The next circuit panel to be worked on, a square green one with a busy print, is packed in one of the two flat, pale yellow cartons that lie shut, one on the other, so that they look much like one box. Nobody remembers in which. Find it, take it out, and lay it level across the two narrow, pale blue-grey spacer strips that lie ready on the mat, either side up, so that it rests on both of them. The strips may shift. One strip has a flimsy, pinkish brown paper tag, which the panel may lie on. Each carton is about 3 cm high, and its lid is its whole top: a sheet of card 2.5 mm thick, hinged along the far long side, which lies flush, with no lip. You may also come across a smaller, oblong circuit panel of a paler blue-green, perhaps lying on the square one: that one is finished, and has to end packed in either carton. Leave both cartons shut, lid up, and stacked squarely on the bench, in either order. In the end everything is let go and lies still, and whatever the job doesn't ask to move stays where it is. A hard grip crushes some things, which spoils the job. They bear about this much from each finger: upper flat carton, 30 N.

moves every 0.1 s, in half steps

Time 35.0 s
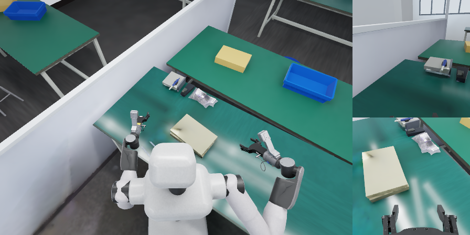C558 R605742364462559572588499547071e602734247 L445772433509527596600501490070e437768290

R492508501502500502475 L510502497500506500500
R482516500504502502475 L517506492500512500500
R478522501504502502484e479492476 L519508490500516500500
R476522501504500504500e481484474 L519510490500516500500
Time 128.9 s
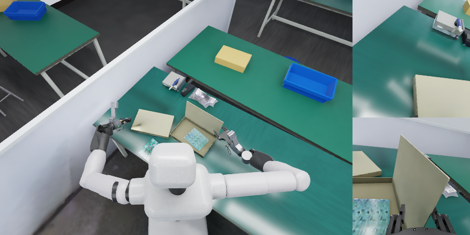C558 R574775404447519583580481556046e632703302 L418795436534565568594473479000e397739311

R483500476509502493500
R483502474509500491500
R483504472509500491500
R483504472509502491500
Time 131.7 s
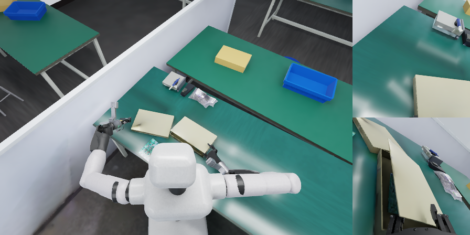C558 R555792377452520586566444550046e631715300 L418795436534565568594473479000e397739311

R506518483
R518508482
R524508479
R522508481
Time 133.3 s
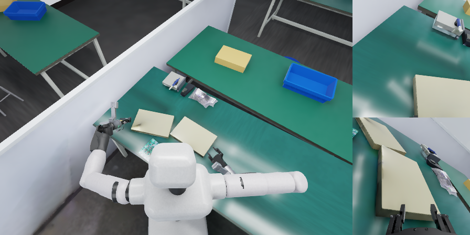C558 R563789370452520585565443550046e632707300 L418795436534565568594473479000e397739311

R504502496
R502504496
R502504496
R502504496
R502504496
hold
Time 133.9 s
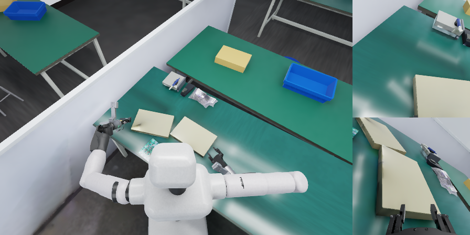C558 R563790369452521585566444550046e632707300 L418795436534565568594473479000e397739311

hold
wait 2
R491500507496498500525 L500502500
R481502514492496499525
R474496521492494499516 L500502500
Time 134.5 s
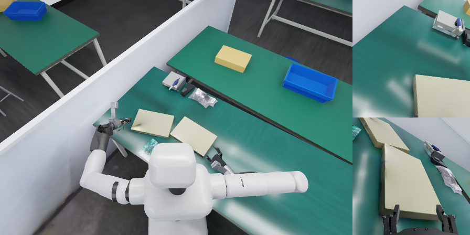C558 R561791370451525583565446554068e632706300 L418796436534565568594473479000e397739311

R474496523492496501500 L500504500
R474496523492496501500 L500504500
R472496521492494501500
R478494517494496501500 L500502500
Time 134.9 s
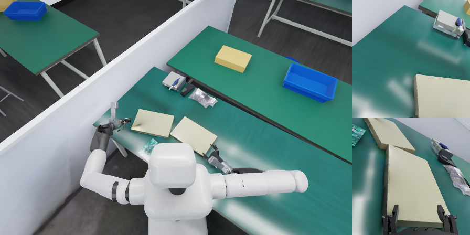C558 R556792373449531580563451560070e632706300 L418796436534565568594473479000e397739311

R480494518494496501500 L500504500
R476496519492496499500
R474494523492496499500
R472494521492494501500 L500502500
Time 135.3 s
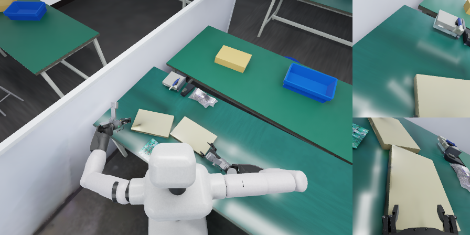C558 R553792376447537577562454564070e632706301 L418796436534565568594473479000e397739311

R472494523492496501500 L500504500
R472494523492496501500 L500504500
R476494517494496501500
R478494519494496501500 L500502500
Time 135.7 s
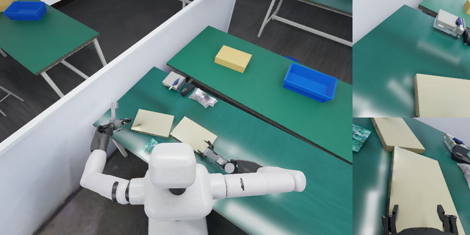C558 R548793379445542572560459569070e632707302 L418797436534565568594473479000e397739311

R474496519492496501500 L500504500
R472494523492496501500
R470494522492494501500
R472492521492494501500 L500502500
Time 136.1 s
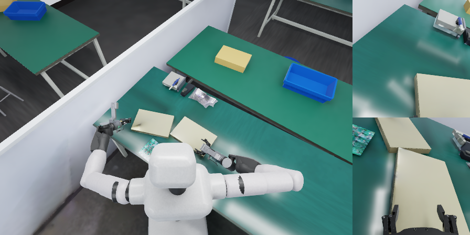C558 R543793383443548567557465574070e631710303 L418797436534565568594473479000e397739311

R472494523492496501500 L500504500
R478494519494496501500
R478494519494496501500 L500504500
R480498522492496501500
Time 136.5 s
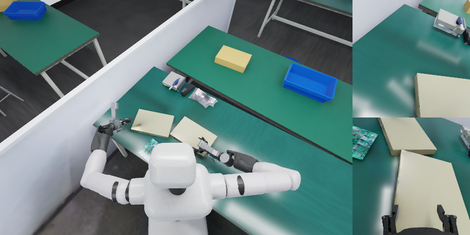C558 R538794385441552562555471578070e631713304 L418798436534565568594473479000e398739311

R475494525492496501500 L500504500
R477496525492496501500
R472494523492496501500 L498504500
R475496525492496499500
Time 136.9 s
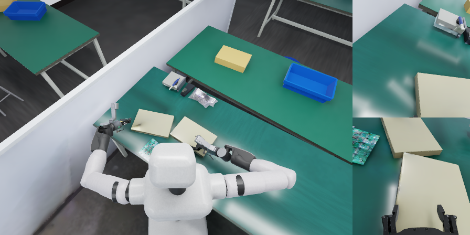C558 R534794388440557556553477581070e629717307 L418799436534565568594473479000e398739311

R480494520494496501500
R482494520494498501500e491526507 L500502500
R478498521492496501500e487532510
R472498521490496503500 L500504500
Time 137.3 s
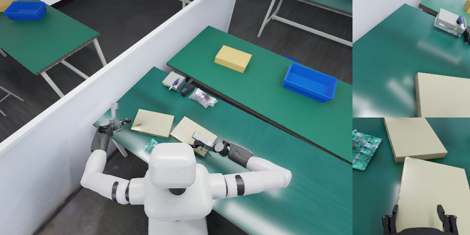C558 R529794392438560550551482584070e627722309 L418799436534565568594473479000e398739311

R476498521490496501500 L500504500
R475494525492496501500 L500504500
R475494525492496501500
R480494520494498501500 L500502500
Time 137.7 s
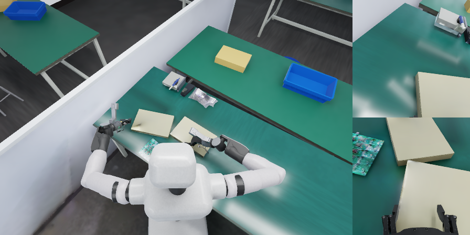C558 R525795395437564544549489587070e624727314 L418799436534565568594473479000e398739312

R480494520494498501500 L500502500
R478498521492496501500 L500504500
R474496523490496501500 L498504500
R474496523490496499500
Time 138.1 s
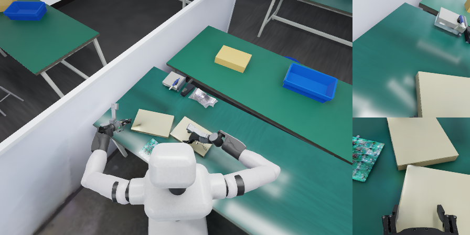C558 R521795398436567538547495588070e620731319 L418800436534565568594473479000e398740312

R472496521492496501500 L500502500
R472496521490496501500 L500504500
R482498516492496501500
R480494518494496501500
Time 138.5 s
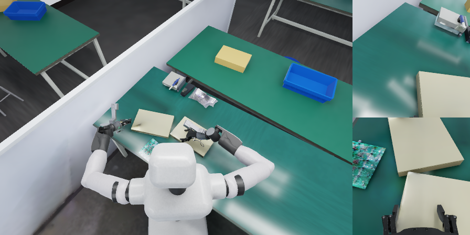C558 R516795401435569531544501590070e616734324 L418800436534565568594473479000e398740312

R478500519492496499500 L500502500
R474498521490496499500 L500504500
R474498521490496501500 L500504500
R474496521490496501500e467516530
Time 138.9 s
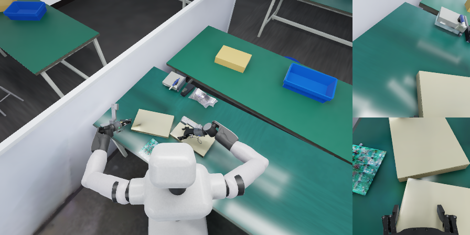C558 R512796404434571524541508591070e610735330 L418801436534565568594473479000e398740312

R474498521490496499500 L500502500
R478494521494498501500 L498502500
R480496518494496501500 L498504500
R480500516490496501500
